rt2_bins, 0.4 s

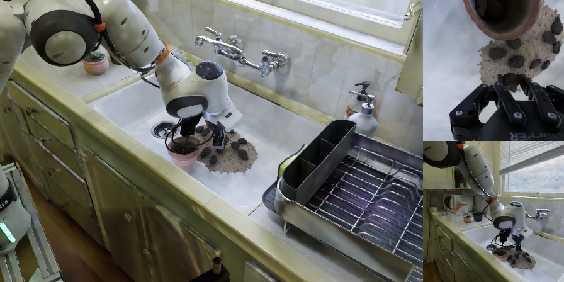R 665 -37 111, 26 20 -94, 56 76 32, 33. Camera 91 -843 918, 43 64 -63, 83 -56 0

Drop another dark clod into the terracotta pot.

0 94 149 136 129 128 128 254
